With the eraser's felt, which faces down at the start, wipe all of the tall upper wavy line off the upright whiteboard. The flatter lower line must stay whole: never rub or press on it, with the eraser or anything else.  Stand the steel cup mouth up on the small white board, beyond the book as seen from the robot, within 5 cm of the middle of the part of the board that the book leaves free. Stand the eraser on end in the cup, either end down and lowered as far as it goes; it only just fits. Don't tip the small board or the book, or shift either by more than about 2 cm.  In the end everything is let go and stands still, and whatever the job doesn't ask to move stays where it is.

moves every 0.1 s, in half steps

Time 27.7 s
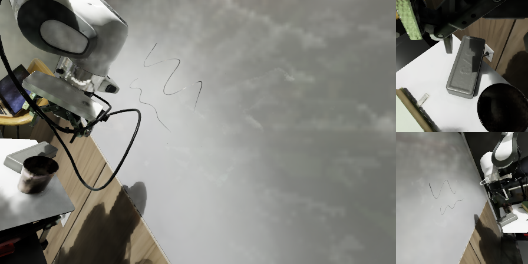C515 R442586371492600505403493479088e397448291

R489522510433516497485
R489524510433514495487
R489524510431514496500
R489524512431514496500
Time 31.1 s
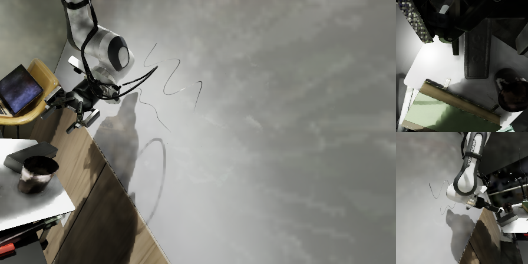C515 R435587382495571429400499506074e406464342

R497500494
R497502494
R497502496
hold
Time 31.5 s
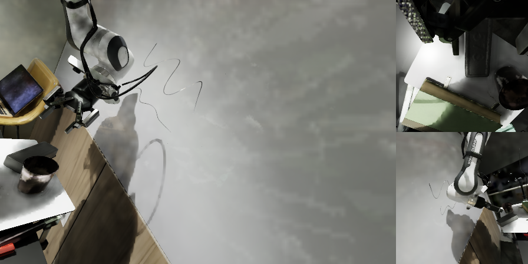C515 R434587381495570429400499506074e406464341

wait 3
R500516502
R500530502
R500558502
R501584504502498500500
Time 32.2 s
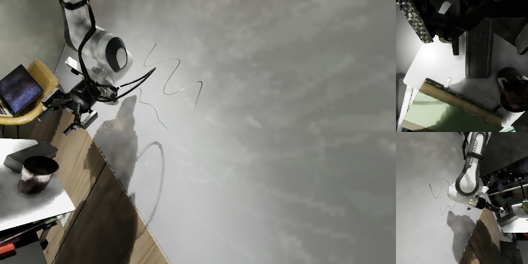C515 R434589381495571430400498506074e406464342

R501602504
R501612504498498500500
R501604504
R503594506
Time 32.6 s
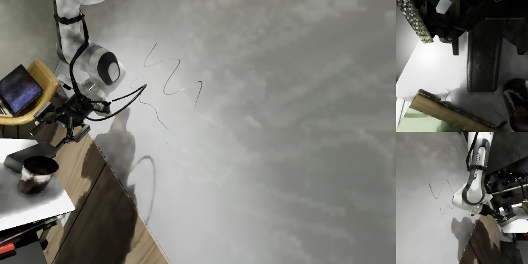C515 R434603380495571430400498504074e408469347

R503578510
R504564514
R506548515
R506538517
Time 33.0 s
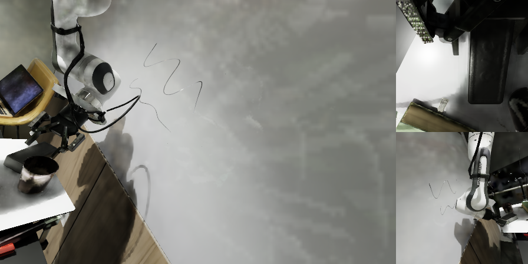C515 R433610379495571429400498504074e409473351

R506528517
R504522516
R504518516500500498460
R504518514500500498460
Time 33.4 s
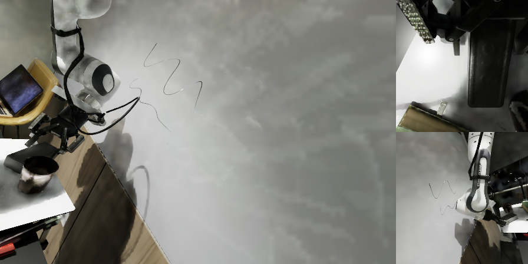C515 R433611380496571429400498504072e409473352

R504518514500500498460
R506518513500500498460
R504516512500500498460
R503514510500500498460
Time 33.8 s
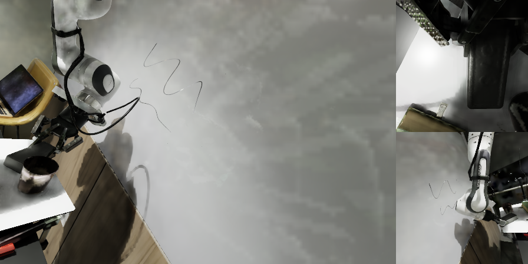C515 R434612380496571430400498504049e409474352

R503514510500500498460
R503514510500500498460
R503514508
R503514508
R503514508
R503514508
R503492508504500497490
R503470508506502497490
R503426510511504494490
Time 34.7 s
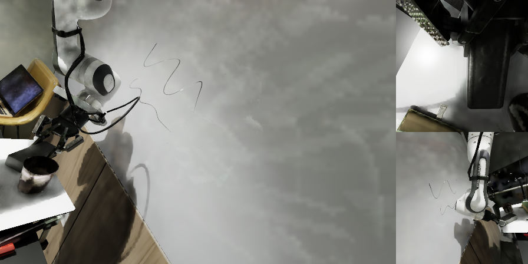C515 R434611381496571430400499504049e409473351

R501384510517506492490
R500354516525508490490
R496340517529510490490
R493348525535514487490
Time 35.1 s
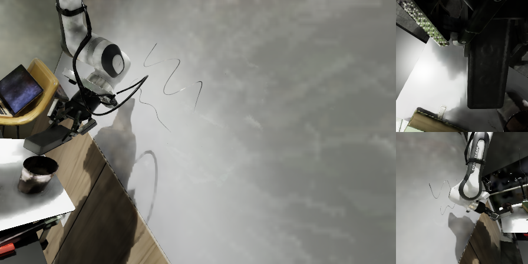C515 R436597388498578438400503507049e406466343

R490362532539516487490
R490378542542518484490
R489392554546518483490
R492400560548518483490
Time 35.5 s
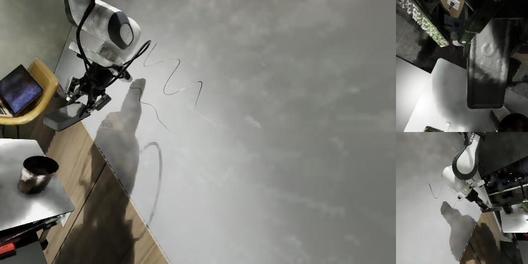C515 R437577399502591458402511517049e402456328

R492404562550518485490
R494404561550518485490
R494402561550518485490
R494402561548518483490
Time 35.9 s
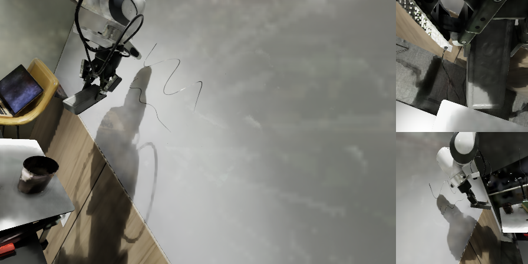C515 R438564411508597479405513528049e399452319

R497402563548516483490
R501404563548516481490
R503404562548516479490
R503404562548516479490
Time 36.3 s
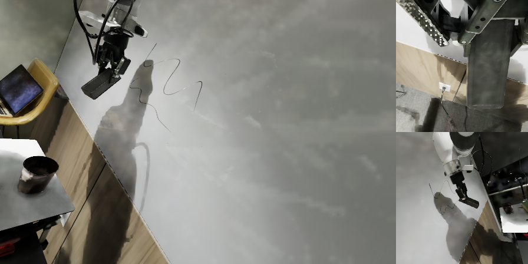C515 R439548426517598506410513541049e397449311

R501406563546516480490
R501406563546516481490
R501406564546516481490
R503406564546516480490
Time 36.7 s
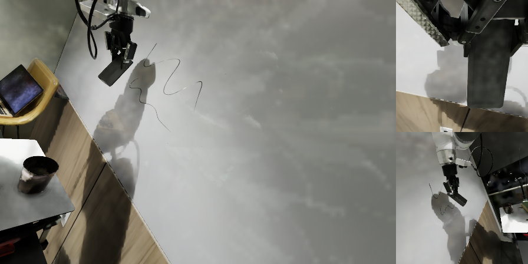C515 R439533439528592528415510552049e396448307

R505404566546516480490
R507404568546516480490
R510400571548516479490
R516406572544514482490
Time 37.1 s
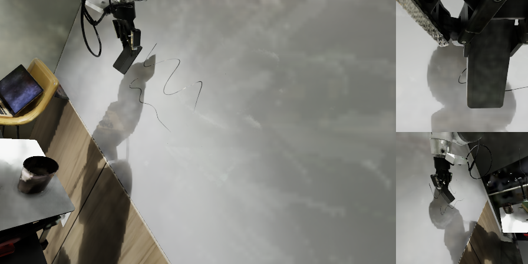C515 R440519451540579546421505561049e395448306

R518414572538514485490
R524436569527510488490
R525456565517506492490
R524474555509502495490
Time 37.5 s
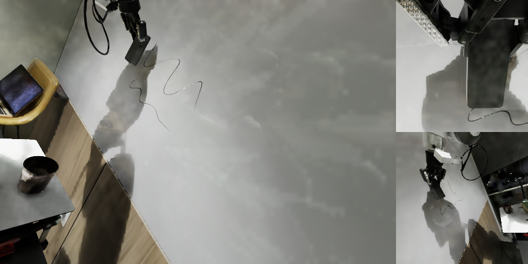C515 R442509460547570554425499566049e395449309

R525484549505500495490
R526490541
R525492535
R520494526
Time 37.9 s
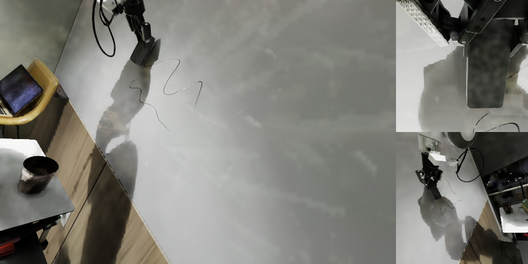C515 R444508465548568555425498566049e397450314

R517494522
R517496520
R519496520
R518498516
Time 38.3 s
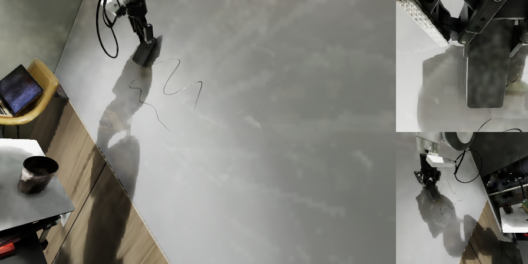C515 R446507467548568556426498567049e397450316

R518498516
R516498516
R514498512
R511498509
